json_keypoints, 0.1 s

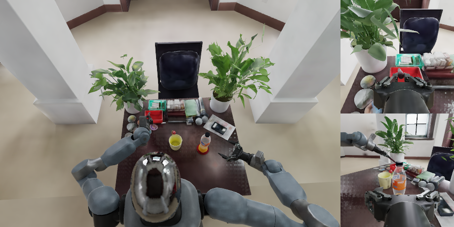R 358 -367 203, 61 72 -34, 76 -65 0, 102. L 642 106 153, 81 -4 -58, -6 -100 0, 18. Camera -92 -40 1299, 55 -1 -84, -5 -100 -2
{"right": {"points": [284.5, -453.2, 243.2, 311.0, -327.5, 202.9, 404.1, -406.6, 202.6]}, "left": {"points": [544.9, 111.3, 223.0, 641.2, 87.0, 153.0, 643.4, 125.3, 153.1]}}

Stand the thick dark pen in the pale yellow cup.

{"right": {"points": [284.8, -453.4, 243.8, 311.0, -327.4, 203.4, 404.8, -407.2, 203.1]}, "left": {"points": [545.5, 111.0, 229.6, 643.0, 95.6, 160.5, 644.1, 115.6, 160.6]}}
